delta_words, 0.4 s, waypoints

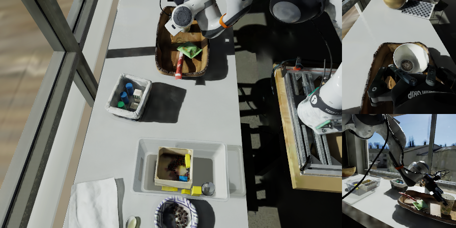R 69 812 969, 7 64 76, 100 -1 -8, 80. Camera 904, 0 89 46, 100 0 0

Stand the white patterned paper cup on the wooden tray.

R left 3 down 3 away 3 tipaway 0 open 1
